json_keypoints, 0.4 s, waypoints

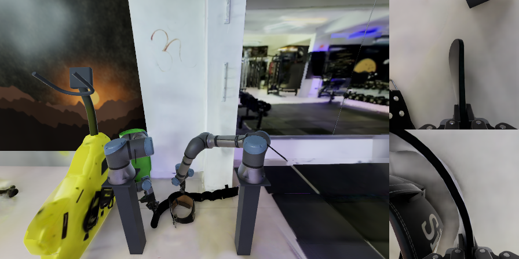R 461 80 86, -9 -12 -99, 98 -17 -7, 9. L 238 317 85, -38 -29 -88, 17 91 -37, 10. Camera -740 -78 1212, 94 2 -34, 2 -100 -2
{"right": {"points": [471.7, 94.2, 204.7, 447.1, 82.7, 86.9, 475.5, 77.9, 85.0]}, "left": {"points": [283.9, 352.2, 190.5, 240.9, 331.0, 79.5, 235.9, 303.4, 90.8]}}

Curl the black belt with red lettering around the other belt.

{"right": {"points": [471.4, 94.4, 204.7, 451.2, 82.1, 86.6, 470.9, 78.8, 85.3]}, "left": {"points": [291.3, 353.4, 190.7, 245.7, 333.3, 81.1, 240.3, 315.4, 88.4]}}
